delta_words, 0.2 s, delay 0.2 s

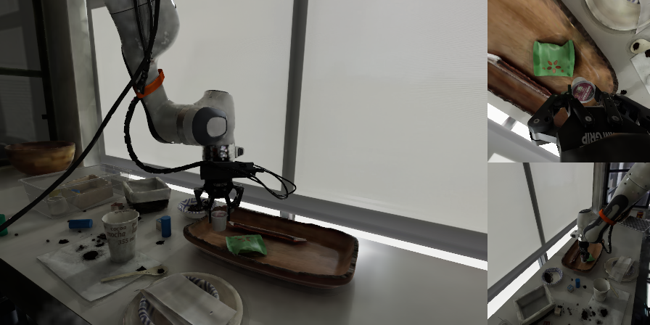R -59 329 709, 2 100 1, -97 2 -25, 49. Camera 419, 1 23 97, 100 -3 0

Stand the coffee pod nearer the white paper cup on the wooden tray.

R right 1 down 37 away 10 ccw 2 tipleft 1 close 40
